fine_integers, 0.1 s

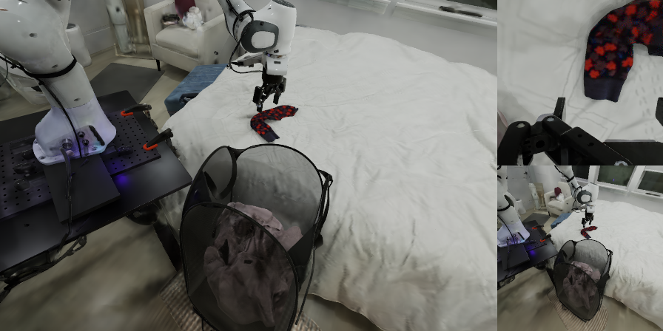R 573 -206 200, -1 -1 -100, 99 11 -1, 88. Camera -7 -753 722, 47 49 -73, 78 -62 8
57272,-20620,19968,-20941,-23407,241,8820

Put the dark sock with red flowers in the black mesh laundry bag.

57914,-21128,19065,-21428,-22951,100,8820
